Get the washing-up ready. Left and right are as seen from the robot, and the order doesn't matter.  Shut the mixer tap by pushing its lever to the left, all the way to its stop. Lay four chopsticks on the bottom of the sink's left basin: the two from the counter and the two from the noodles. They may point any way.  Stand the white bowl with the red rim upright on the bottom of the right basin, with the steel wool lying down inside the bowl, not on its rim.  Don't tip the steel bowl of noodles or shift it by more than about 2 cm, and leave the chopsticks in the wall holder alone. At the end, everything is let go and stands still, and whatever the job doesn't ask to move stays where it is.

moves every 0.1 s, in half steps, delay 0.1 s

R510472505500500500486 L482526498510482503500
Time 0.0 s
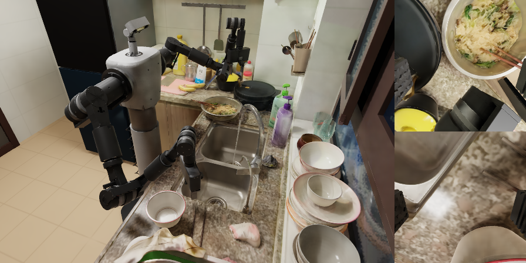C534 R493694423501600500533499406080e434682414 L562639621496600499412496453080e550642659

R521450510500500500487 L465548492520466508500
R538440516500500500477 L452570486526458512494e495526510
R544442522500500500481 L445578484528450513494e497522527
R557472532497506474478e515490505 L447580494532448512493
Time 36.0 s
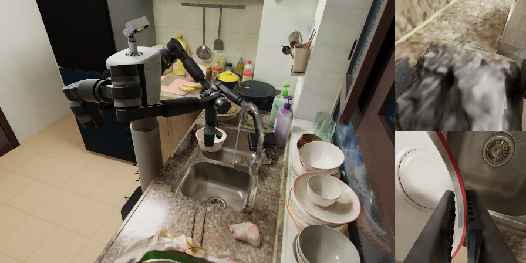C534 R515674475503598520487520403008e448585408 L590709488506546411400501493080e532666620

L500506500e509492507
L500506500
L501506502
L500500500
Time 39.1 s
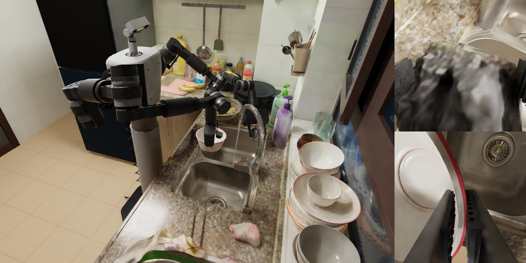C534 R515674475503598520487520403008e448585408 L583690521510574434402498482074e545657646

L466456583518502502490
L459456579513514500490
L448454572506524498490e503500550
L439452565499530498490e498508548
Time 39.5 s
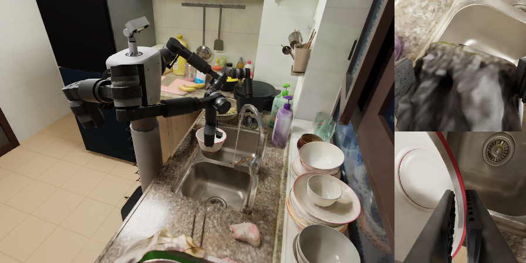C534 R515674475503598520487520403008e448585408 L575682538507583444401500488074e547654654

L431454557496532501490
L432456559498532501490
L429454551497532499490
L427452544496536500490
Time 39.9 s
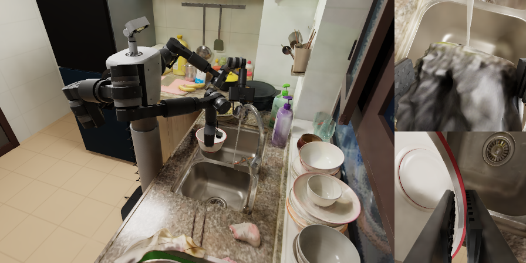C534 R515674475503598520487520403008e448585408 L560673550492582443401499512074e547654663

L427454503496526500490
L431458463496514500490
L434468430494510500490
L445476414494508500490
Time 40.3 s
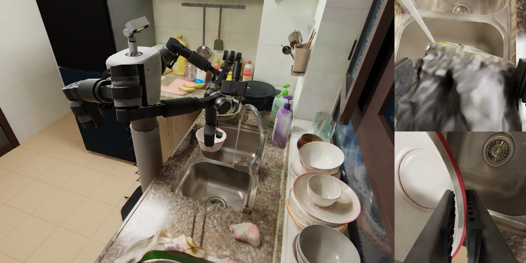C534 R515674475503598520487520403008e448585408 L544664547483580443404499528074e548651660

L447478409496506501490
L447478409496504501490
L447478407496506500490e479512397
L447478407496506500490e471518393
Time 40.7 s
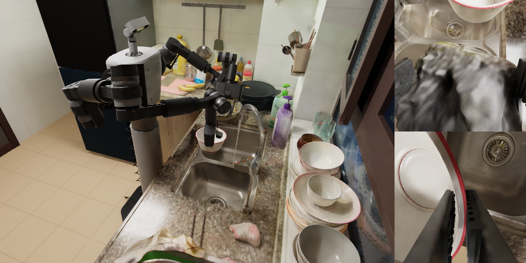C534 R515674475503598520487520403008e448585408 L536660531481579441405500530074e547650645

L441476404492506503490
L442478406494506502490
L449488414
L453496419496504501490e464508419
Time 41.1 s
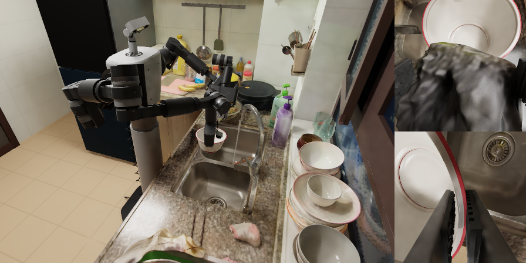C534 R515674475503598520487520403008e448585408 L526657512479577439405500533074e542651627

L465518438e464526443
L470536453
L482548468
L486554473
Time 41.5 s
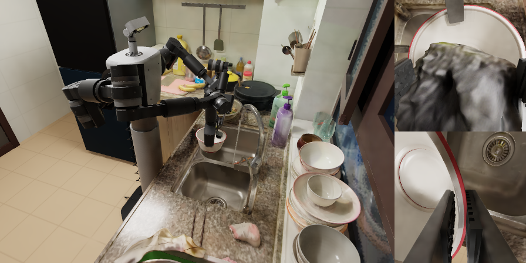C534 R515674475503598520487520403008e448585408 L520661500478576438406500533074e536654616

L488556474
L487556477
L488554479
L488552479e474534486
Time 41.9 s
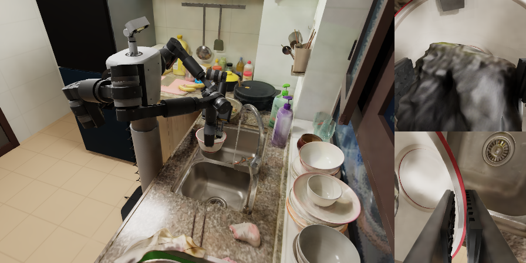C534 R515674475503598520487520403008e448585408 L518672495478576438406500533074e533659614

L493530486e481524488
L493510494
hold
hold
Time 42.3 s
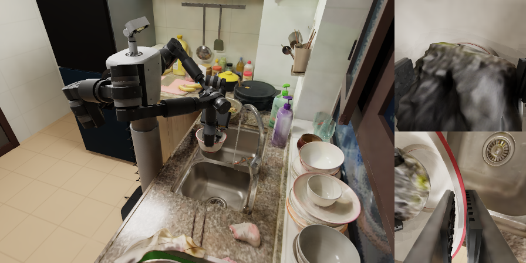C534 R515674475503598520487520403008e448585408 L517678493477576439406499534074e530664613

hold
L498496501500500500514
L500496500500500500507
hold
hold
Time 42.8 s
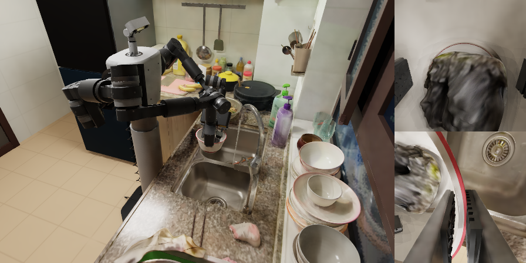C534 R515674475503598520487520403008e448585408 L517678493478576439406499534080e530663613

hold
hold
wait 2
L505472513
L509444524
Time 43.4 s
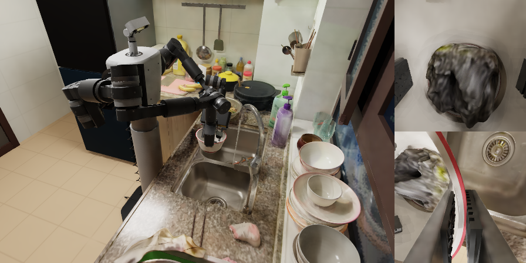C534 R515674475503598520487520403008e448585408 L517677493477576439406499534080e530662613

L517414541
L521394552
L537412578501498497500
L548440602505494496500
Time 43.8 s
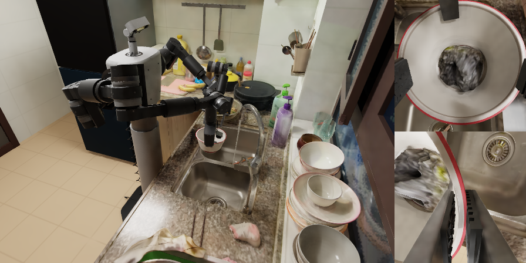C534 R515674475503598520487520403008e448585407 L520660503477576439406499534080e536655616

R491518480500516500493 L555474616509490497500
R479536461500530500493 L557496622511490496500
R465554434500544500493 L560504623511490496500
R460564421500556500493 L558504624511490496500
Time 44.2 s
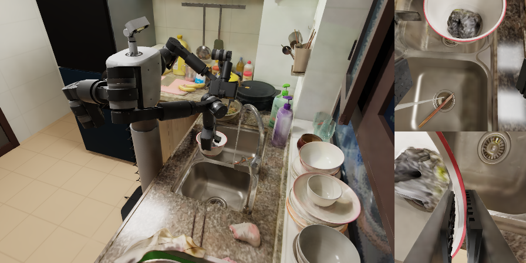C534 R513678470506598520473521406008e444585404 L530654526482581444404499529080e543652631

R459572417501560502493 L558502624511490496500e516506584
R459576423501560502493e447532449 L559502625511488496500e511504583
R470592443500560500493e472544464 L554500619510490498500
R482606464502560499493 L553502617512490498500
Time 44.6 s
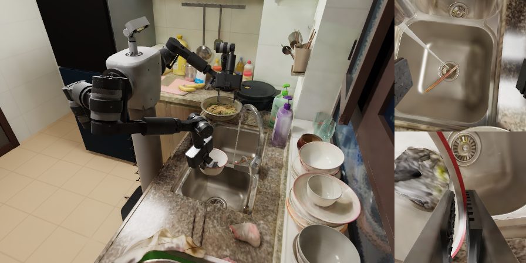C534 R506693454515598515434521428008e435589395 L541654551488585449403500523080e546652648

R496618489501556502493 L543502593509492497500
R506626504499554503493 L532502569506494498500
R512626510499540503492e557578522 L517502534
R514624508501530502492e545594518 L508500510
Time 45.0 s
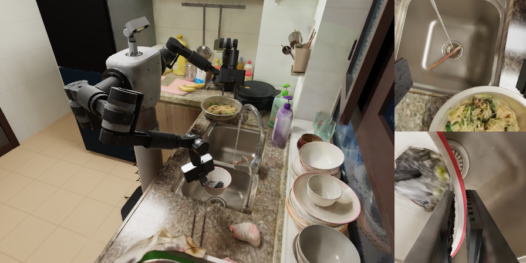C534 R507717452521598508411522461008e440599395 L548654568491588454402500518080e548651661

R513604506503518501492 L501500502
R509582501
R506554500
R502534499
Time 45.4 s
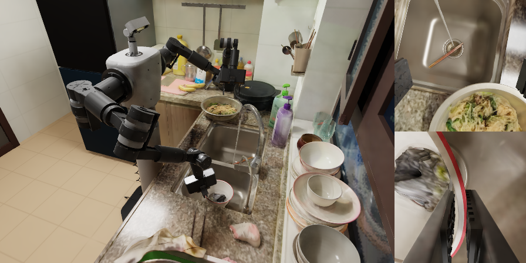C534 R510736451521598506406522472008e447613398 L549654569492588454401500517080e548651662

R499526503e500528500
R498522501e499528498
R499514503
R500504500
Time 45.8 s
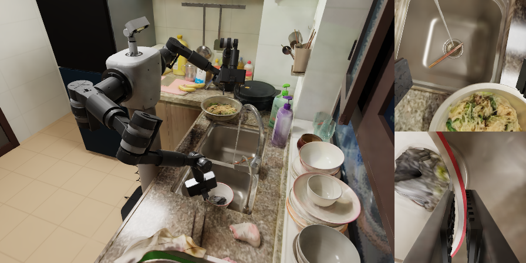C534 R510741452521598506407522472008e448618398 L549654569492588454401500517080e548651662

hold
hold
hold
R500500500500500500520
R500500500500500500520
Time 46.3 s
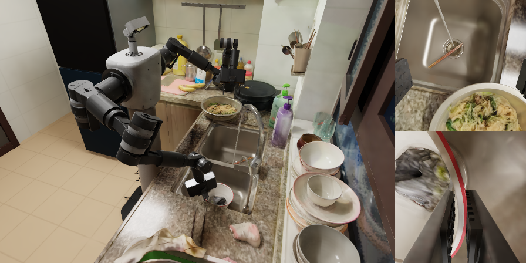C534 R510741452521598506407522472012e448618398 L549654569492588454401500517080e548651662

R500498500500500500511
hold
R495472498
R489444498
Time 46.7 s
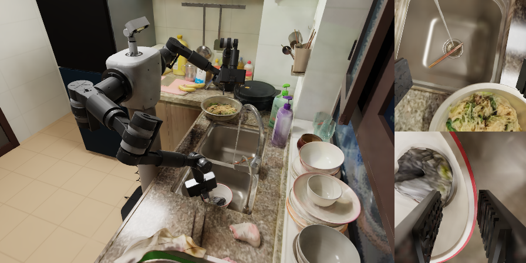C534 R510741452521598506407522472027e447617398 L549654569492588454401500517080e548651662

R499410503
R510388511
R516376503e470452483
R514374493500502500500e463458480
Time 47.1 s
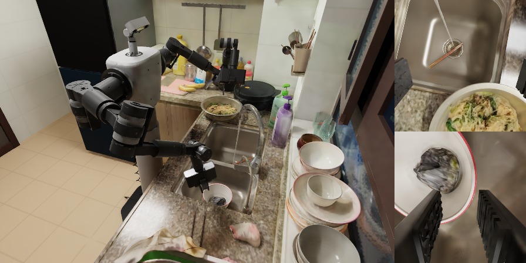C534 R509723453520598506406521471027e444607396 L549654569492588454401500517080e548651662

R499390456501518508500
R487404424499532513500
R480418405499536513500
R478426399499536515500e445480471
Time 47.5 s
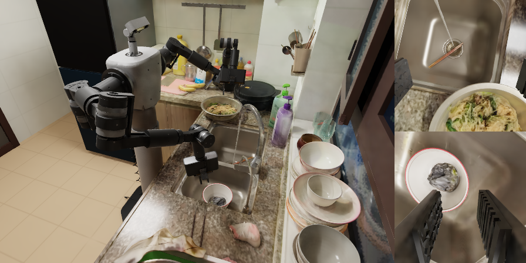C534 R507702443513599503402513485027e435599392 L549654569492588454401500517080e548651662

R476432394497536516500e449492472
R476438394499536515500
R481456385499524509511
R488474379500514504511
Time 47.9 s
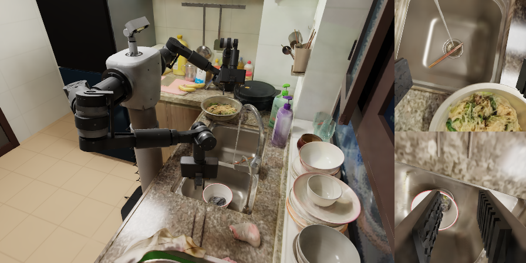C534 R502689421501600500400501509030e425596387 L549654569492588454401500517080e548651662

R489494376501508502516
R492508375500504500513e461534476
R492514379500504500516e469538479
R493518388502504499512
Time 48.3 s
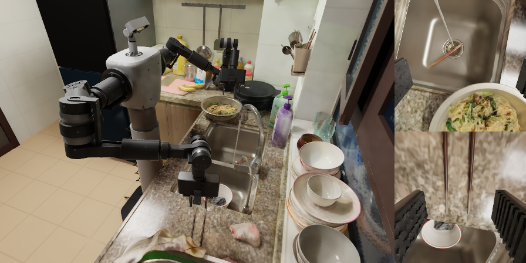C534 R500687396500600500401500513054e418598383 L549654569492588454401500517080e548651662

R493514411500502500510
R492510433500502500506
R496504467
R498500490
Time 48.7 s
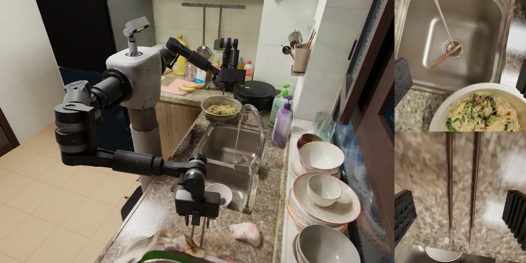C534 R499689379501600500401501513067e415602381 L549654569492588454401500517080e548651662

hold
hold
R500526500
R500552500
R496568501
